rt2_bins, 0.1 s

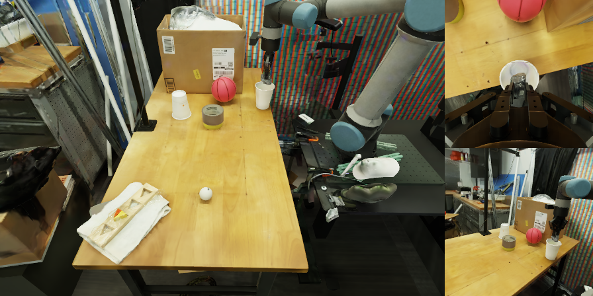R 384 -201 163, -1 0 -100, -22 -98 1, 17. Camera 530 811 627, 4 -75 -66, -100 -4 0

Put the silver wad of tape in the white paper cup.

0 129 128 118 128 128 128 255
